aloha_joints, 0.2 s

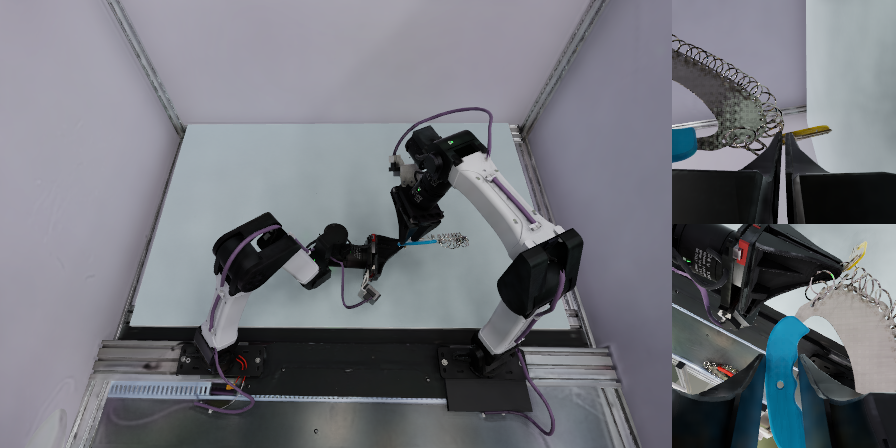R joints 25 98 96 -83 -20 7, 233 -125 204, -7 33 -94, 33 -88 -34, 27. L joints -49 121 45 67 41 100, 261 -124 103, -1 -99 -11, 9 11 -99, 2. Camera -171 14 939, 51 2 -86, 2 -100 -2
[-0.849, 2.114, 0.784, 1.174, 0.724, 1.750, 0.02, 0.441, 1.711, 1.682, -1.449, -0.344, 0.123, 0.31]

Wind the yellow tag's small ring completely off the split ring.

[-0.849, 2.115, 0.785, 1.173, 0.721, 1.748, 0.00, 0.397, 1.690, 1.651, -1.450, -0.355, 0.079, 0.00]
